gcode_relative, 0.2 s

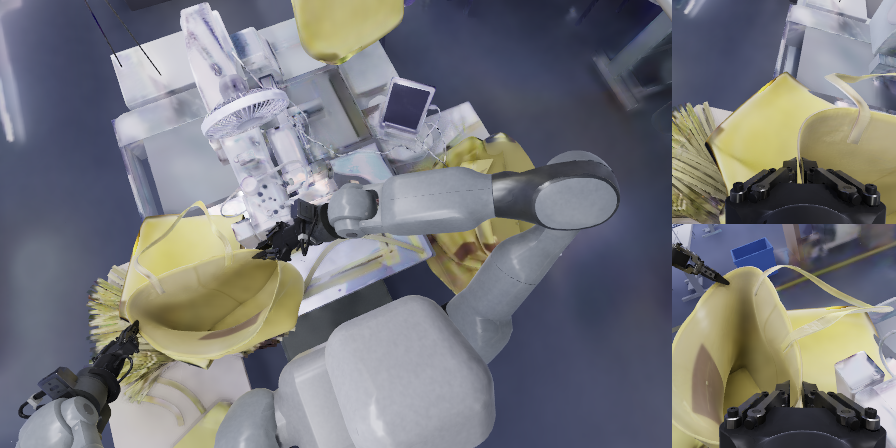R 339 124 724, 13 75 -65, 91 -35 -22, 14. L 297 431 721, 59 -12 -80, 12 -96 24, 8. Camera 120 9 1594, 24 -10 -97, -39 -92 0

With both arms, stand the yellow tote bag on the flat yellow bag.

T1 G91 G1 X-1.6 Y28.0 Z3.3 A0.1 B-0.4 C-1.6 S7.9
T2 G91 G1 X5.8 Y28.9 Z3.4 A0.6 B-0.3 C-1.0 S0.0
